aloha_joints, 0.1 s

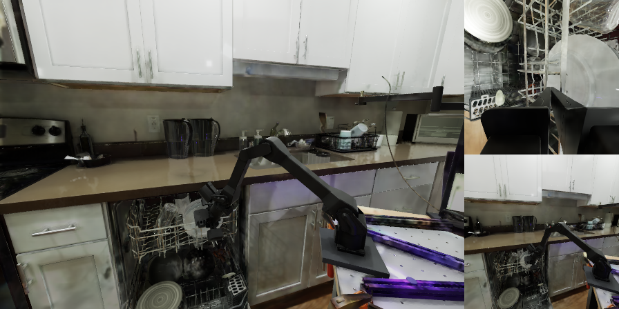R joints -9 145 78 15 13 -59, 518 -127 -193, 55 -32 -77, 51 -60 62, 0. Camera 137 533 301, 36 -91 -22, -93 -36 0
[-0.165, 2.537, 1.365, 0.266, 0.229, -1.024, 0.00]

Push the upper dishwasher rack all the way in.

[-0.175, 2.543, 1.385, 0.269, 0.235, -1.032, 0.00]
